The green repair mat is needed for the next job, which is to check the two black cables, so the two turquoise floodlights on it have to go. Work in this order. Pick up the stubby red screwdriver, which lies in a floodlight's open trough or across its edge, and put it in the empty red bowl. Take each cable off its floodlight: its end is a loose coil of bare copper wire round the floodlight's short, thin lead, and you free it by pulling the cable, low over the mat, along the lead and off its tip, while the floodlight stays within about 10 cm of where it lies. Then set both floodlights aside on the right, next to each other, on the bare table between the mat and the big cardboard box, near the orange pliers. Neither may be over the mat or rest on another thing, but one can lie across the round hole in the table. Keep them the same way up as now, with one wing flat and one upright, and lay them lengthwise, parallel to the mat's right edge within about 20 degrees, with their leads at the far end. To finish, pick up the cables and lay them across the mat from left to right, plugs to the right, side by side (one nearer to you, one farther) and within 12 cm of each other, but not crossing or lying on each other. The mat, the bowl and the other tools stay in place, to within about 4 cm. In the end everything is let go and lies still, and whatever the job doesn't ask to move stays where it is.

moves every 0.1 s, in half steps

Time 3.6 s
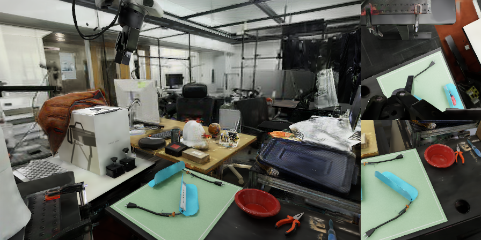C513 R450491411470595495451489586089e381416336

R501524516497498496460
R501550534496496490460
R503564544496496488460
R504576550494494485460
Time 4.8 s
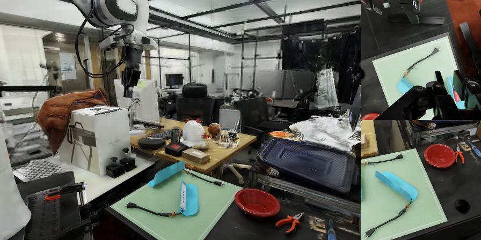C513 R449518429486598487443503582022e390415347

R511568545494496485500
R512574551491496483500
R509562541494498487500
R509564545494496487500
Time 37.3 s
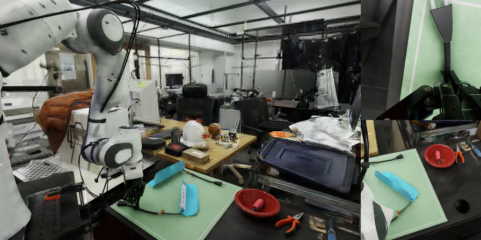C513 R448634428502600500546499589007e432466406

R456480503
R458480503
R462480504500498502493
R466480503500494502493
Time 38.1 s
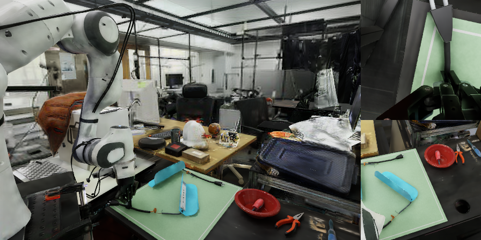C513 R440634429502600500543499590007e427466409

R492480501500480502493
R496480501500474502493
R500480500500468502493
R502480500500466502493
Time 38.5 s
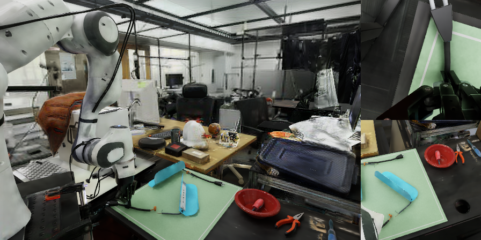C513 R439634430502600500535499594007e426466409

R504482499500464502493
R504482497498472502493
R504482497498480502493
R504482497498486502493
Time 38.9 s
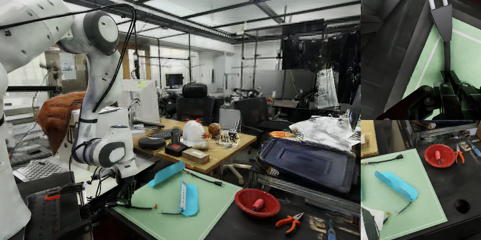C513 R440634430502600501525499597007e427466409

R502482498498490502493
R502482498498492502493
R501484496498494502493
R499488492
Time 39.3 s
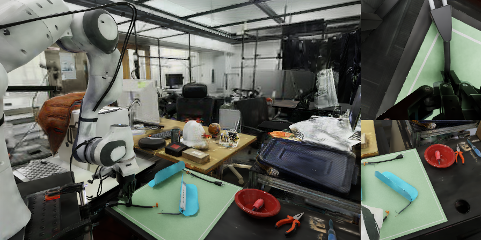C513 R440632431502600501522499598007e427465409

R496492490
R497496492
R497500496
hold
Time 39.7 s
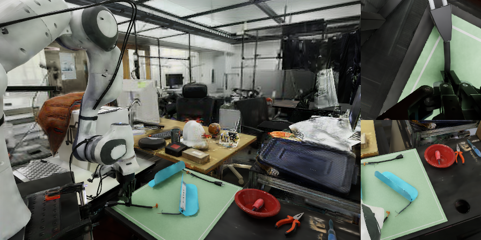C513 R440631429501600500521500598007e427464408

R498502502
R496502503
R497502505
R496502503
R498502502
hold
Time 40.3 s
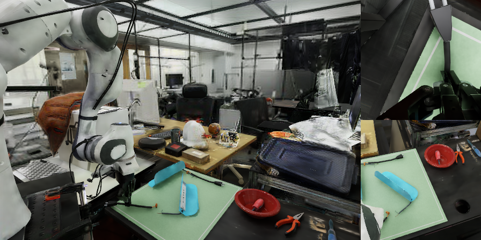C513 R440631430501600500521500598007e427464408

hold
hold
R500502502500500500517
R500502502500500500517
R500502502500500500516
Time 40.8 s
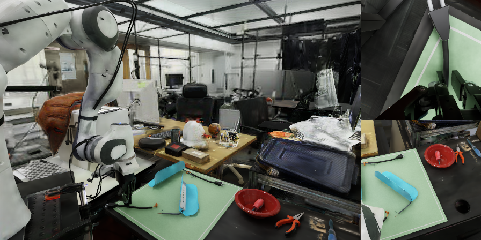C513 R440631430501600500521500598021e427463408

R500502502500500500507
R505464503
R509428505
R537400518502506498500
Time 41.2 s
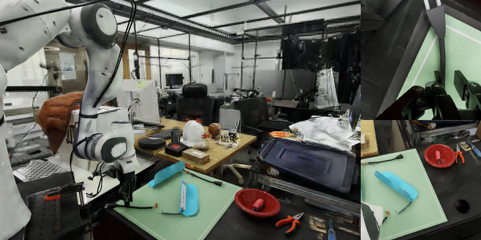C513 R441628431501600500522499598024e427461406

R564380530504510497500
R578390534504514497500
R582408531504514497500
R576428530502514498500
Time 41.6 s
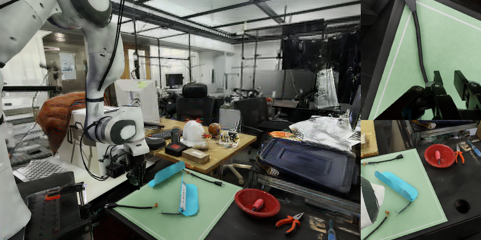C513 R453613436503600502528497596024e427449398

R548456523502508500500
R549470531502510500500
R556476536502510500500
R570474544502512500500
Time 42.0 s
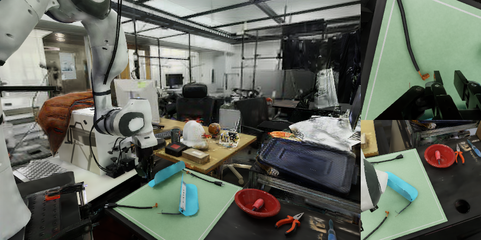C513 R462608440504600503532496595024e428446395

R555480538502510500500
R559484539504510499500
R563488543504512499500
R573490549504514499500
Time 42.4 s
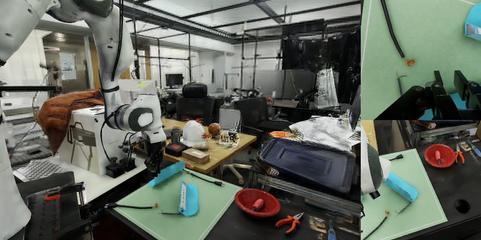C513 R471604445505600504537494593024e430446393

R557498542504510499500
R562506545504510499500
R566516546504512499500
R578520554504514499500
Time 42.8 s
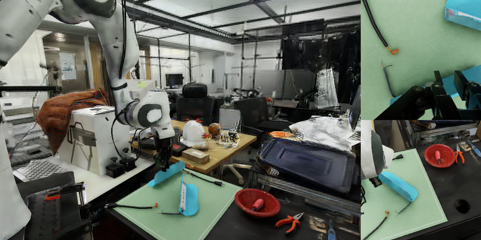C513 R481602450506600506542492590024e432448393

R562522545502510500500
R566524548502512500500
R571526549504512499500
R582526556504514499500
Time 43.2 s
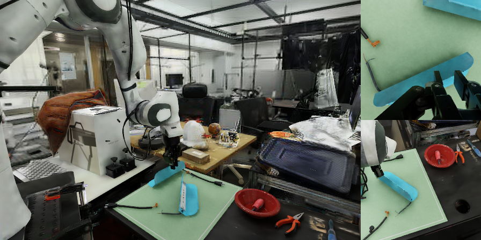C513 R491602455507599507546490588024e435452394

R564524546504512499500
R568528548504514499500
R571530551504514499500
R580532558504516499500
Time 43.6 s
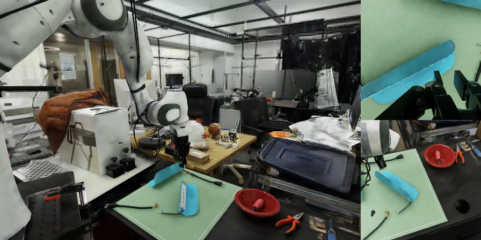C513 R501602460508599509551488585024e439458396

R564530548504514499500
R567534552504514499500
R567536552504516499500
R570536556504516499500
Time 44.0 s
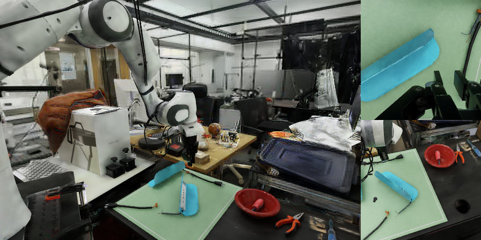C513 R511604465509599510555487583024e442464397

R563534553504514499500
R554536548504514499500
R545534543504512499500
R537534539504510499500
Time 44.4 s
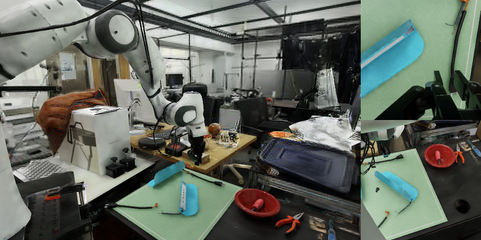C513 R519605469510599511558485580024e445471398

R530530536502510500500
R523528533502508500500
R519526531502508500500
R517526530502508500500
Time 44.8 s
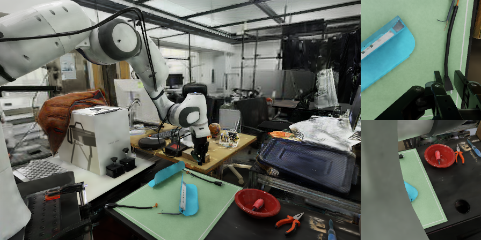C513 R523606471510599511560485579024e446476399

R517526528502508500500
R516526526502508500500
R510524523502508500500
R505522521502506500500
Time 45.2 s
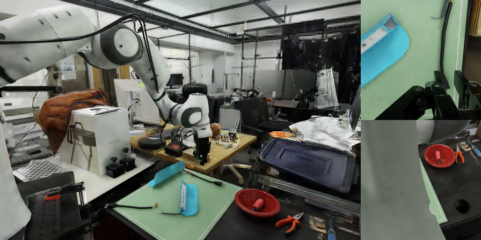C513 R526607473511599512561484578024e447479399

R499522518
R497520517
R495520517
R495518517
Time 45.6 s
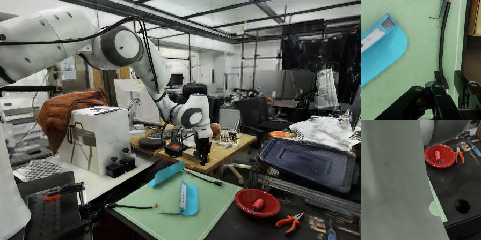C513 R526608473510599512562484577024e447480399

R494518515
R496512513
R497506507
hold
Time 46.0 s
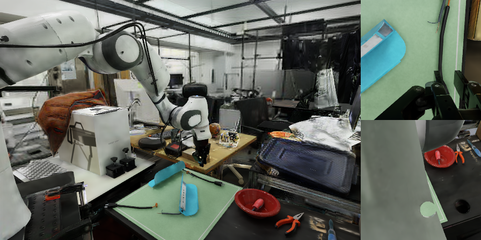C513 R525610475511599512563484576024e446482401

R502496498
R503496495
R501498496
hold
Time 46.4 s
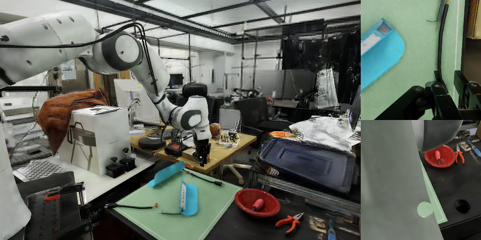C513 R526610475511599512563484576024e446483401

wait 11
R503528504
R506556509
R510570513
R517586518
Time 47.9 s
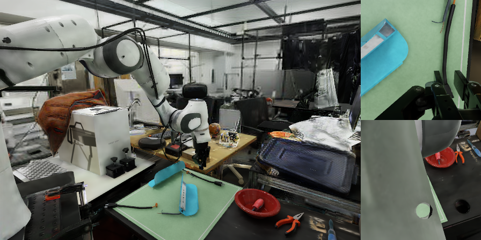C513 R525615474510599511563485577024e447486401

R522586523
R524578525
R526568524
R524556525
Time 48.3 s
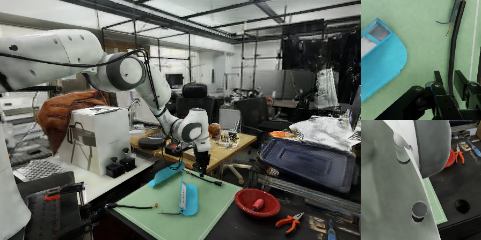C513 R525626475510599511562486577024e447497402

R524540523
R522532521
R517528518
R515526516
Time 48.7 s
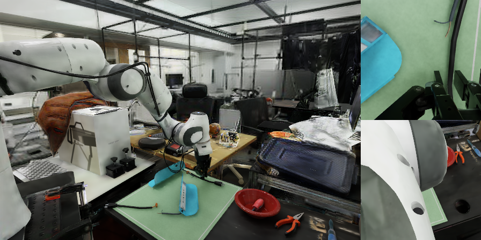C513 R527630476510599511562485577024e447504401

R514528514
R514528514
R514528514
R512524512
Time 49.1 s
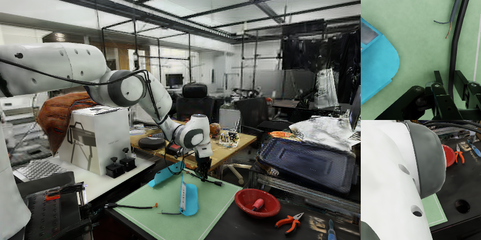C513 R527632477510599511562485577024e447508401

R512518512
R510512511
R509508509
R509506509
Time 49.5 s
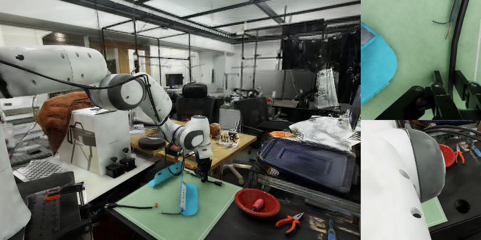C513 R527633477510599511562485577024e447510400

R509506507
R507506507
R505506505
R503504504
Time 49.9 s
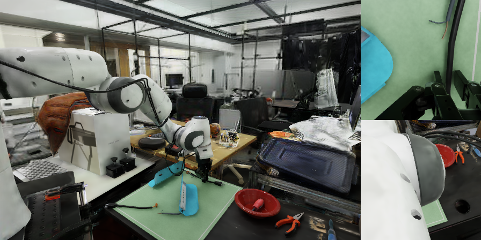C513 R528634478511599512563484576024e447513400

hold
hold
hold
hold
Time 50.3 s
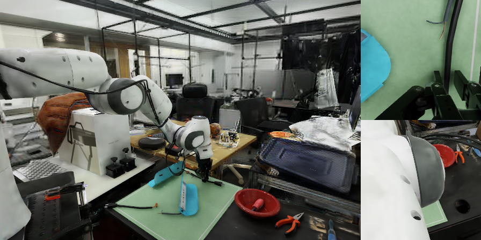C513 R529634479511599512563484576024e447513400

R497502496
R497500496498500500476
R497498496498500500476
R499498496498500500480
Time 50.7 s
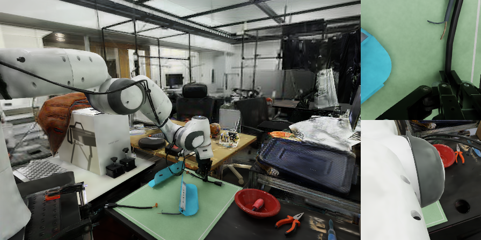C513 R529634479511599512563484576009e447513400

R500496498500500500490
R500496498500500500493
R500496498500500500493
R501488496500500500493
R501480496
R513478482
R523478468
